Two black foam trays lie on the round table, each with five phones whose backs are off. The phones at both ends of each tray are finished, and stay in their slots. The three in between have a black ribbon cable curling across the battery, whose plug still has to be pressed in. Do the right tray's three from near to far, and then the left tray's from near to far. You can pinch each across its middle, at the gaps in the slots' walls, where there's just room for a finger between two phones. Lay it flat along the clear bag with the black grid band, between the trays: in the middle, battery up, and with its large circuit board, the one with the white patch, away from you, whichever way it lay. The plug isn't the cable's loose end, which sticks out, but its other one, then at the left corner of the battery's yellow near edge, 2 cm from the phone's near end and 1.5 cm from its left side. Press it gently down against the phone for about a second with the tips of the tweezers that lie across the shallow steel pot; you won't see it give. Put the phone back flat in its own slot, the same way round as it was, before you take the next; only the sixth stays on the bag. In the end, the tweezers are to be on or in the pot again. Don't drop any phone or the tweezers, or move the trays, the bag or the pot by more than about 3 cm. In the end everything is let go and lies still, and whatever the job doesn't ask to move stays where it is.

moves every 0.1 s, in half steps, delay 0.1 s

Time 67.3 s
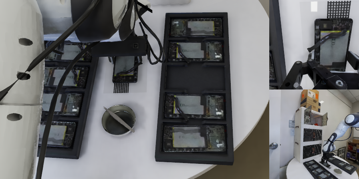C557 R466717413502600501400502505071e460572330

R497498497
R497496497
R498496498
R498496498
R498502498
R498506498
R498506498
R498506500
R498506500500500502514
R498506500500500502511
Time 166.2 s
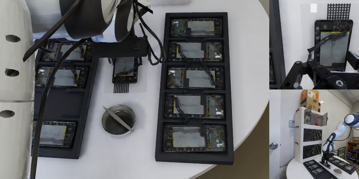C557 R465718413501600500400501505071e457571331

R500494498
R499494496
R499494494
R499496494
R499496494
R499496494
R499496494
R499496494
R499498496
R499502496
R499502496
R499502496
R499502496498500500514
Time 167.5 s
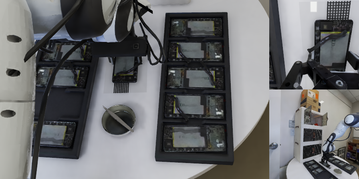C557 R465718413501600501400501506071e457572331

R499502496498500500511
R499502496500500500511
hold
hold
hold
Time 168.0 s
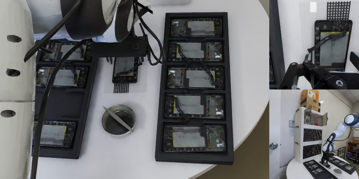C557 R465718413501600501400501506082e457572331

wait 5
R500486502
R500474502
R500440498500498500500
R498412492500496500500
R497402470502486500460
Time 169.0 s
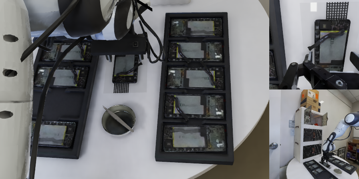C557 R465714414502600502400502505082e457569329

R494404446502476500460
R492430418502462502460
R490454402507454503460
R492476391509448502466
R492488389511446504475
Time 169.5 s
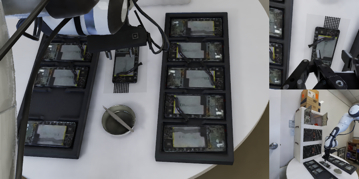C557 R464701405501600505401502489046e458554323

R492492389511444504485
R491490395513444505494
R492488399513444505500
R492486401513446505500
R495486403511446506500
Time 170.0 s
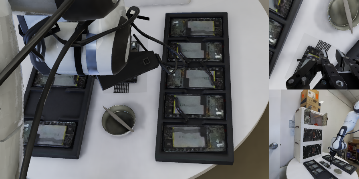C557 R461701385496599512410501457026e466546315

R496486407511446506500
R496496417511450506500
R498506427511454506500
R501524449509464504500
R501534469507474505500
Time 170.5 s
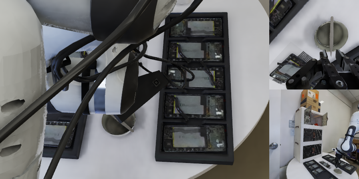C557 R460701367487598515427501432026e475543309

R500538490505482503500
R501542504505488503500
R505542513504492501500
R512540518504494499500
R515536521
